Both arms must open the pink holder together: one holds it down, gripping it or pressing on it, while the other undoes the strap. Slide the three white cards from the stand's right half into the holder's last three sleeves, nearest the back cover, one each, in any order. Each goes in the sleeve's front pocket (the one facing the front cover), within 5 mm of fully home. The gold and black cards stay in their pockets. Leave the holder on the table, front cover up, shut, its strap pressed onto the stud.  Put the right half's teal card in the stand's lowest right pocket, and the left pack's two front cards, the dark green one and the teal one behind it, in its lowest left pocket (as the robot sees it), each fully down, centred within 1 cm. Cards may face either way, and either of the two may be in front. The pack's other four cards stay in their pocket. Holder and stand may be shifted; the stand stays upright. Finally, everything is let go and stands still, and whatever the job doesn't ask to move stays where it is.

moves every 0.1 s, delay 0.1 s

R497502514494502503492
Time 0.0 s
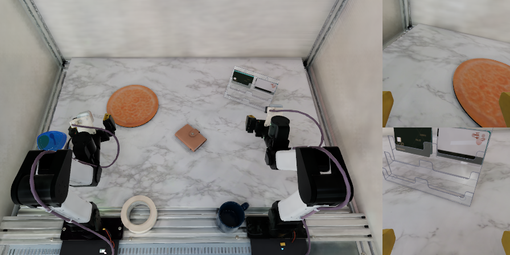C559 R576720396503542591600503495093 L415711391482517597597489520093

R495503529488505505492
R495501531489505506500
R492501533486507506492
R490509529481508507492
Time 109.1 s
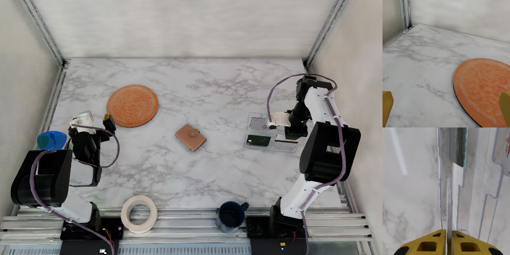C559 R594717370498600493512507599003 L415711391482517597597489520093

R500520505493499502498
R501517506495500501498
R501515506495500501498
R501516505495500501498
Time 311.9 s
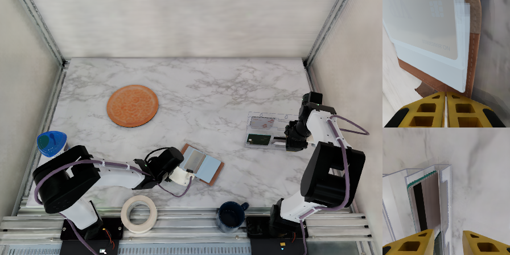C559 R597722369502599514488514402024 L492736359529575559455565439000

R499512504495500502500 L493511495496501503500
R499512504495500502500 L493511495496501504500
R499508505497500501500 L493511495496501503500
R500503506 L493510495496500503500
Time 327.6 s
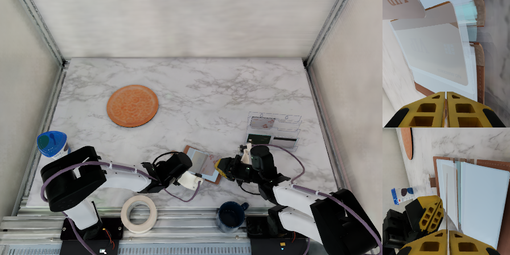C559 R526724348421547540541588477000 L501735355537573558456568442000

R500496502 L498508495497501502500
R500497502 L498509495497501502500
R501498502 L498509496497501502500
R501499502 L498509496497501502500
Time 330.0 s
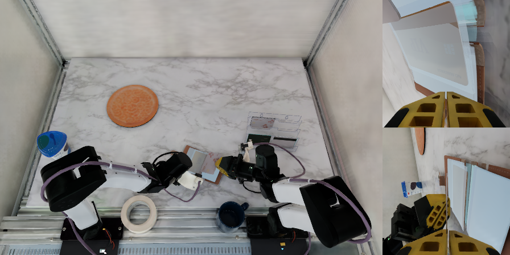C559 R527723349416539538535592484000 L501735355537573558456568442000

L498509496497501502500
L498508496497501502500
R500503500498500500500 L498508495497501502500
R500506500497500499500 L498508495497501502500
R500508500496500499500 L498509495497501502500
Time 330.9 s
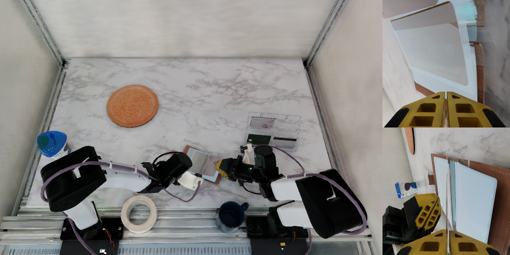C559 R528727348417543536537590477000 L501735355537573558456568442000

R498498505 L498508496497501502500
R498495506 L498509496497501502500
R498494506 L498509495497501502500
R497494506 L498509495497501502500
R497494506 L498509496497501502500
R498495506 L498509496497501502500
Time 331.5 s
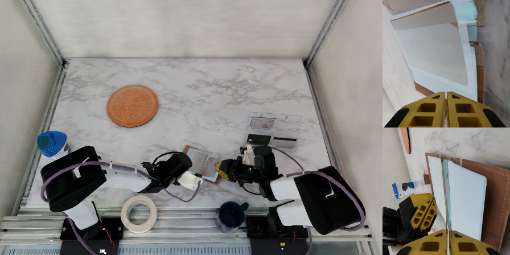C559 R528728348417544535537589476000 L501735355537573558456568442000

R498495505 L498509495497501502500
R499498503 L498508495497501502500
L498508496497501502500
L498509496497501502500
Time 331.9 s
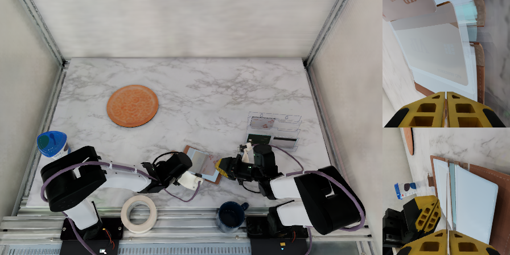C559 R527727349417543536537590477000 L501735355537573558456568442000

L498509495497501502500
L498508496497501502500
R500501501501499499500 L498509496497501502500
R499502501 L498508496497501502500
R499502500502498498500 L498508495497501502500
R499503500503498497500 L498509496497501502500
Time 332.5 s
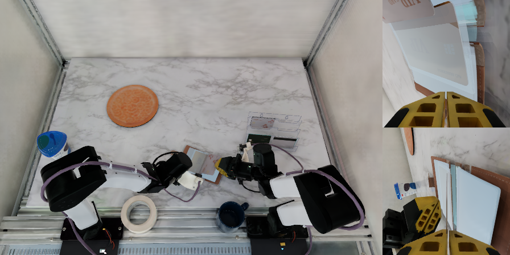C559 R527727350417543535538590478000 L501735355537573558456568442000

R500502500503499498500 L498508496497501502500
R500502500 L498508496497501502500
R500503499 L498508496497501502500
R500502499 L498509495497501502500
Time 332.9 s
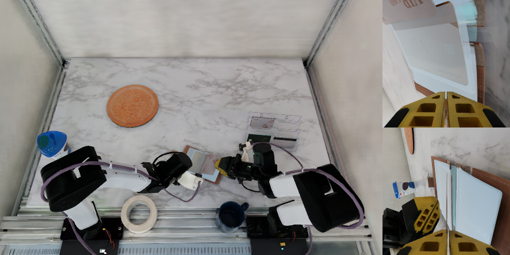C559 R527727350417543535539590480000 L501735355537573558456568442000

R500502499 L498509495497501502500
L498509496497501502500
L498509496497501502500
L498509495497501502500
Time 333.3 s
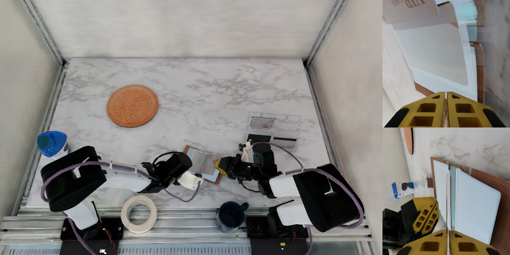C559 R527727350417544536539590481000 L501735355537573558456568442000

L498508495497501502500
L498509496497501502500
R500501498 L498508496497501502500
R499502497500499499500 L498508495497501502500
R499503496 L498509495497501502500
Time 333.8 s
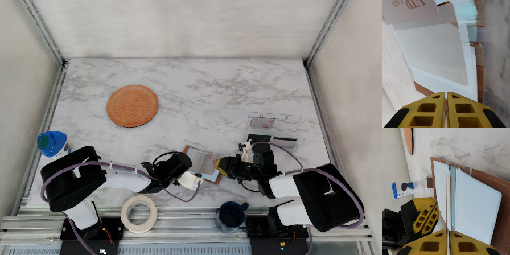C559 R527727350418544536540590481000 L501735355537573558456568442000

R500504496500499498500 L498509496497501502500
R501503497 L498509496497501502500
R501503497 L498509495497501502500
R501503497 L498509495497501502500
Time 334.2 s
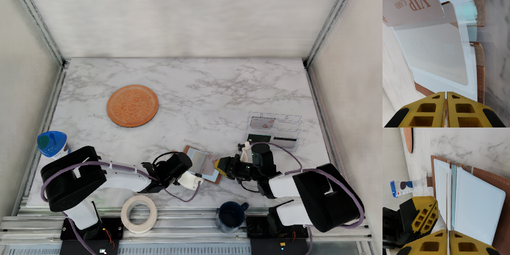C559 R526728350418544536541590483000 L501735355537573558456568442000

R501503497 L498508496497501502500
R501503497 L498508496497501502500
R501503497 L498509495497501502500
R501503497 L498509495497501502500
R501503497 L498509496497501502500
R501503497 L498509495497501502500
R501503497 L498508495497501502500
R501503498 L498508496497501502500
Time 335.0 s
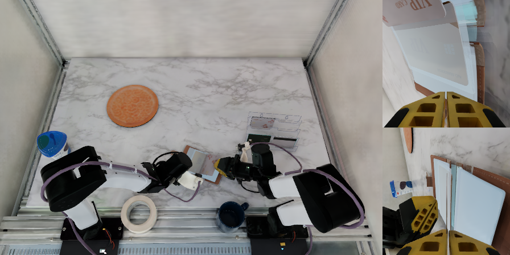C559 R526728350418544536541590483000 L502735355537573558456568442000

R501502498 L498508496497501502500
R501503498 L498508495497501502500
R501502498 L498508495497501502500
R501502498 L498509495497501502500
R501502498 L498509496497501502500
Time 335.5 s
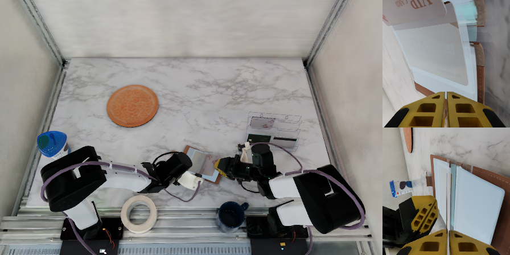C559 R526728349418544536541590483000 L502735355537573558456568442000

R501502499 L498508496497501502500
R500502499 L498508496497501502500
R501502499 L498509495497501502500
R501502499 L498509495497501502500
R500502499 L498508496497501502500
R500502499 L498508496497501502500
R501502499 L498509495497501502500
R500502499 L498509495497501502500
R500502499 L498508496497501502500
R500503499 L498508496497501502500
R500504499 L498509495497501502500
R500504499 L498509495497501502500
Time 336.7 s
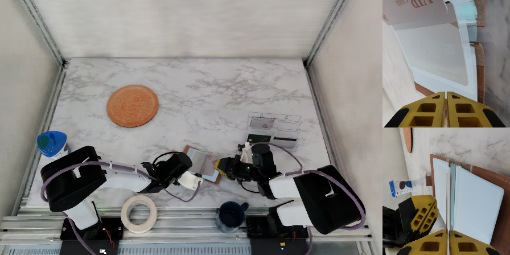C559 R526728349418545535541590483000 L502735355537573558456568442000

R501504499 L498508496497501502500
R501504499 L498509496497501502500
R501504499 L498509495497501502500
R501504499 L498508495497501502500
R501504499 L498508496497501502500
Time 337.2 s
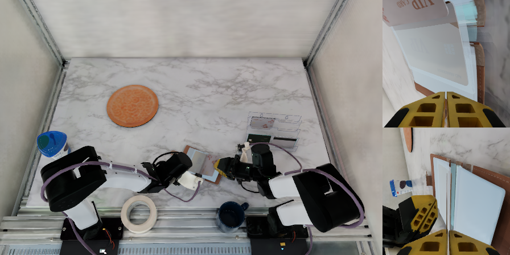C559 R526728349417544535541590483000 L502735355537573558456568442000

R501504499 L498508496497501502500
R501504499 L498509495497501502500
R501502499 L498508495497501502500
R501500499 L498508496497501502500
R501498499 L498509495497501502500
R501496500 L498508495497501502500
R501496501 L498508496497501502500
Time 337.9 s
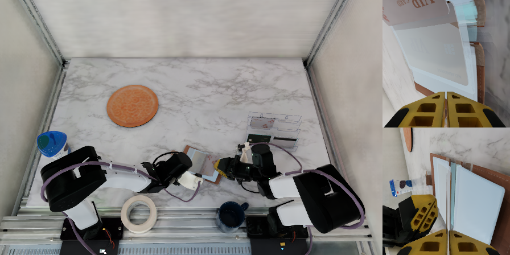C559 R526728349418545535541590483000 L502735355537573558456568442000

R500496502 L498508496497501502500
R500496503 L498509495497501502500
R500496503 L498509495497501502500
R499495504 L498509495497501502500
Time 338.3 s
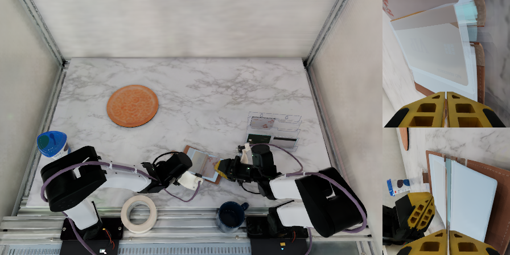C559 R527729347418547533543588480000 L502735356537573558456568442000

R498490508505501502500 L498508495497501502500
R498489509505501502500 L498509495497501502500
R498490508505501502500 L498509495497501502500
R498490508505501502500 L498508495497501502500
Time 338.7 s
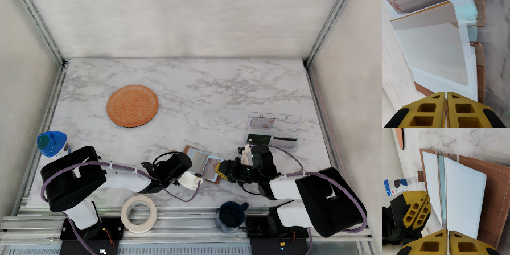C559 R527730347419548533543588479000 L502735356537573558456568442000

R498490507504500502500 L498508496497501502500
R497491507504500502500 L498509495497501502500
R497492506504500502500 L498509495497501502500
R498493506503500502500 L498509495497501502500
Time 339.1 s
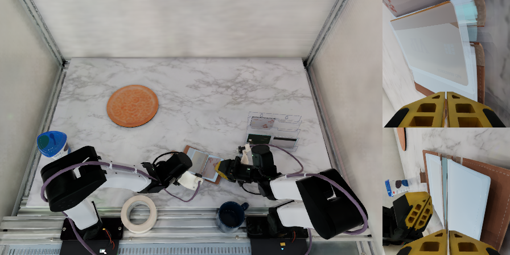C559 R527729348419547534543588480000 L502735356537573558456568442000

R498495505 L498508495497501502500
R499497503 L498508496497501502500
L498509496497501502500
L498509495497501502500
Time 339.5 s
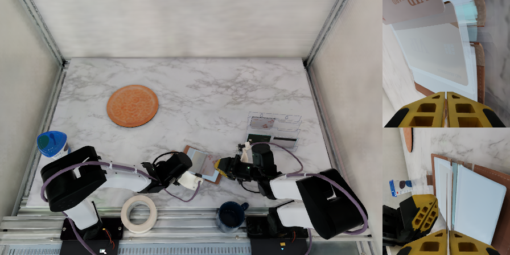C559 R526727349418545535542589483000 L502735356537573558456568442000

R500501498 L498508495497501502500
R500501498 L498508495497501502500
R500502498 L498508495497501502500
R500502498 L498508495497501502500
R500501498 L498509495497501502500
R500501498 L498509496497501502500
R500501498 L498508495497501502500
R499501498 L498509495497501502500
R499503498 L498508495497501502500
R498506499 L498508495497501502500
R496506501 L498508496497501502500
R494504502 L498509495497501502500
R493504501 L498508495497501502500
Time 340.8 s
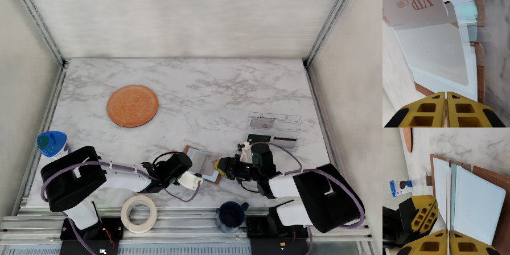C559 R526728349417544535541590482000 L502735356537573558456568442000

R493504502 L498508496497501502500
R496503503 L498508495497501502500
R498503503 L498508495497501502500
R500503503 L498508496497501502500
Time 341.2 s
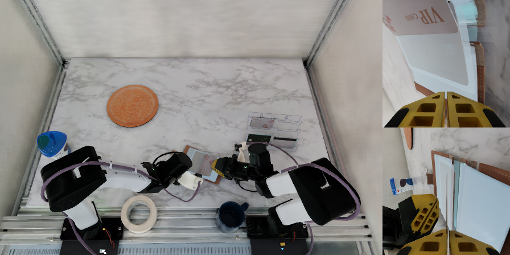C559 R524728349417544533540590483000 L501735356537573558456568442000

R500503502 L498508495497501502500
R500503502 L498508495497501502500
R500503502 L498508495497501502500
R500503502 L498508495497501502500
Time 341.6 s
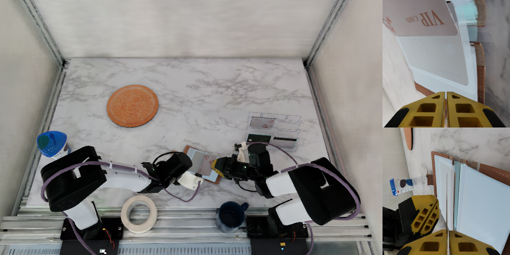C559 R524728349417544534540590483000 L502735356537573558456568442000

R501503502 L498508496497501502500
R501503501 L498508495497501502500
R501502500 L498508495497501502500
R501502500 L498508495497501502500
